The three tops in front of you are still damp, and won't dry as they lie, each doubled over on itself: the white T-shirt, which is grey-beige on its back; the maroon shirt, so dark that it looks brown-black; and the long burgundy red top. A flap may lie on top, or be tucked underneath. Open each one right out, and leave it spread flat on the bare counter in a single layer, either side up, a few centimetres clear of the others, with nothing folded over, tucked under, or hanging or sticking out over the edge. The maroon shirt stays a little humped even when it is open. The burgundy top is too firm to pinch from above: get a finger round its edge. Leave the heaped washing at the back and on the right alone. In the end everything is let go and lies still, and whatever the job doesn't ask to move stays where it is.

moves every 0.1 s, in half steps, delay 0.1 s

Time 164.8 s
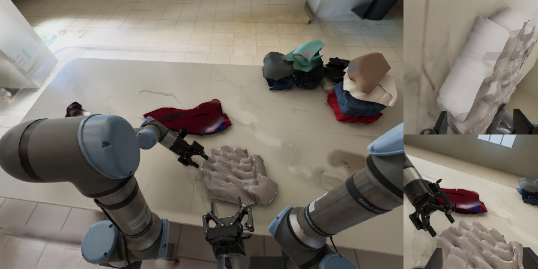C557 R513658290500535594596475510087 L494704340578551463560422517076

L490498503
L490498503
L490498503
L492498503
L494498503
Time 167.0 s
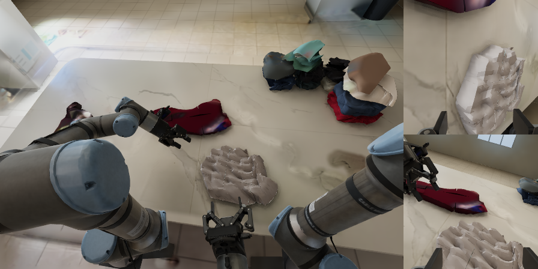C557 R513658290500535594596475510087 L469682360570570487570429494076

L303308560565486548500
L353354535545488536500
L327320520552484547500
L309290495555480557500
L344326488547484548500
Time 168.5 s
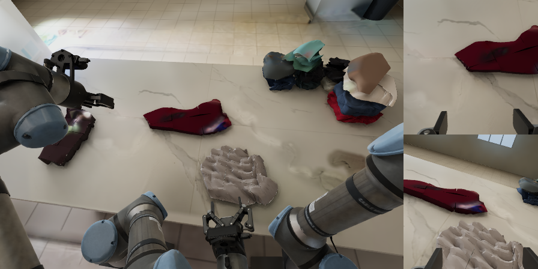C557 R513658290500535594596475510087 L411615355508588547599498488076

hold
hold
hold
hold
hold
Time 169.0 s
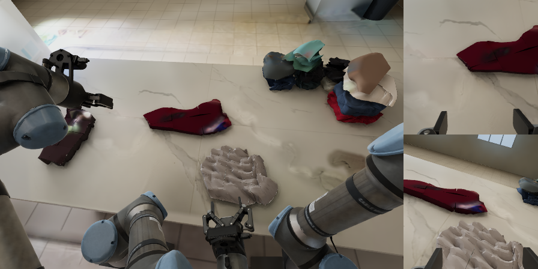C557 R513658290500535594596475510087 L411614355507588547599499488076

hold
hold
hold
hold
hold
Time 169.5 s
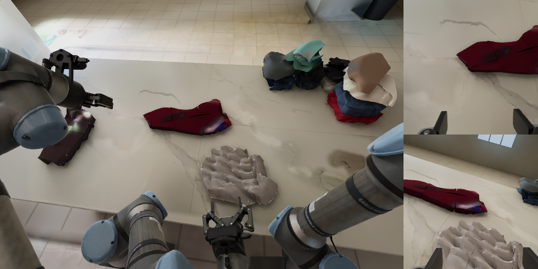C557 R513658290500535594596475510087 L411615355507588547599499488076

hold
hold
hold
hold
hold
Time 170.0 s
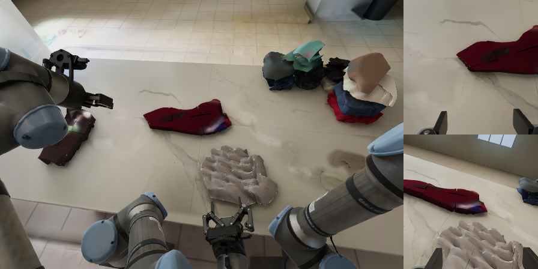C557 R513658290500535594596475510087 L411615355507588547599498488076

done
